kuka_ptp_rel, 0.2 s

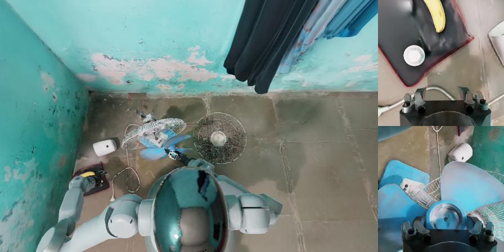R joints -62 59 -24 121 -99 5 -33, 321 118 317, 54 69 -48, -7 61 79, 77. L joints 105 -33 -41 -76 -141 25 -30, 180 590 80, 22 -7 -97, 96 -15 23, 62. Camera 69 3 1450, 34 0 -94, -1 -100 0

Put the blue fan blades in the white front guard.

R: PTP_REL {A1 -1.29, A2 -1.89, A3 2.19, A4 1.12, A5 3.86, A6 -0.06, A7 -0.38}
R: GRIP(36.5)
L: PTP_REL {A1 0.76, A2 -0.78, A3 0.40, A4 -2.84, A5 2.93, A6 -1.77, A7 2.02}
L: GRIP(62.7)
